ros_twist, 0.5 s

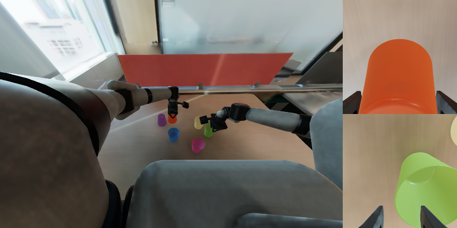R 420 -206 118, 5 4 -100, 100 0 5, 31. L 563 49 106, 1 -2 -100, -100 1 -1, 61. Base. Camera 64 60 628, 69 0 -72, 0 -100 0

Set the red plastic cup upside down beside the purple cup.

right_twist: {linear: {x: 0.002, y: -0.007, z: -0.011}, angular: {x: -0.03, y: 0.00, z: 0.00}}
right_gripper: {position: 0.032}
left_twist: {linear: {x: -0.004, y: 0.006, z: -0.026}, angular: {x: 0.02, y: 0.02, z: 0.02}}
left_gripper: {position: 0.056}
cmd_vel: {linear: {x: 0.000, y: 0.000}, angular: {z: 0.000}}
